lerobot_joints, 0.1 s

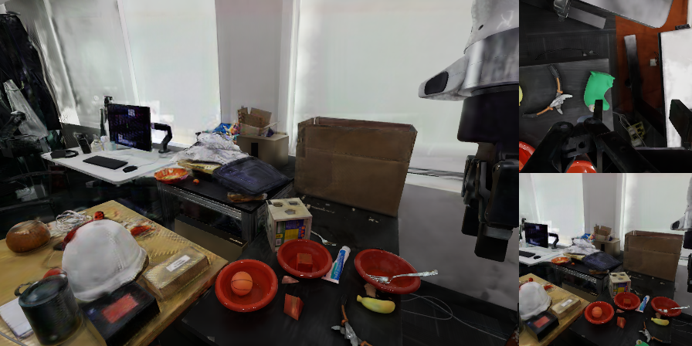R joints 15 -21 10 -156 19 131 -6, 315 186 396, -16 15 -98, -25 95 19, 66. Camera 325 528 564, 70 -62 -36, -66 -75 1
{"j1.pos": 14.5, "j2.pos": -20.6, "j3.pos": 10.3, "j4.pos": -156.1, "j5.pos": 19.2, "j6.pos": 130.9, "j7.pos": -5.9, "grip.pos": 75}

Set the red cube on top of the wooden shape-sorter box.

{"j1.pos": 12.6, "j2.pos": -12.4, "j3.pos": 9.0, "j4.pos": -151.9, "j5.pos": 16.2, "j6.pos": 134.8, "j7.pos": -10.3, "grip.pos": 75}
